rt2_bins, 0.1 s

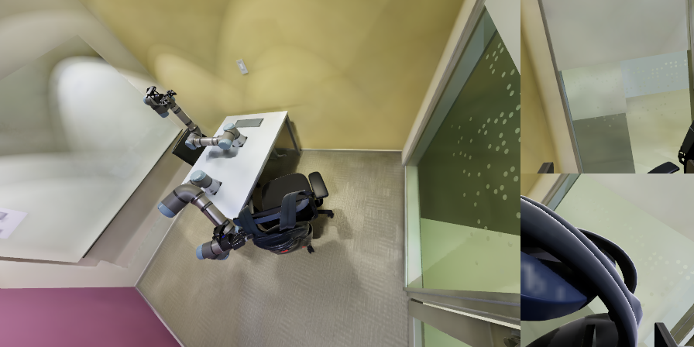R 733 -521 264, 79 61 0, 48 -62 62, 43. L -92 104 684, 99 9 -14, 7 -98 -16, 87. Camera 1160 -546 978, -56 37 -74, 82 39 -42

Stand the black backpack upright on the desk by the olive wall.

0 129 128 128 128 128 128 127 128 128 128 128 128 128 1
